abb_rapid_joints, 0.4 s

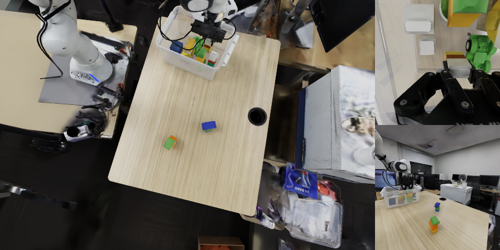R joints 16 14 -1 -119 2 135 -59, 564 142 90, 0 0 -100, -96 29 0, 32. Camera 531 -458 876, -3 22 -98, 99 12 0
MoveAbsJ [15.5,14.3,-1.5,-119.4,1.6,134.9,-59.1], vmax, fine, tool0;
g_MoveTo 32.4;

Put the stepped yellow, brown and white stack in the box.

MoveAbsJ [15.9,13.6,-2.1,-120.3,1.2,134.9,-58.3], vmax, fine, tool0;
g_MoveTo 0.0;
